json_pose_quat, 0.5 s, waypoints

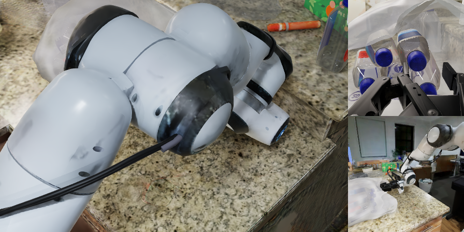R 633 252 89, 7 100 -2, 100 -7 -4, 48. Camera -20 -320 845, 52 42 -75, 63 -77 0
{"arm": {"position": [0.633, 0.252, 0.089], "rotation": [0.486, -0.532, -0.475, -0.504], "gripper": 0.048}}

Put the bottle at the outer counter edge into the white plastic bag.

{"arm": {"position": [0.605, 0.170, 0.114], "rotation": [0.443, -0.564, -0.508, -0.478]}}
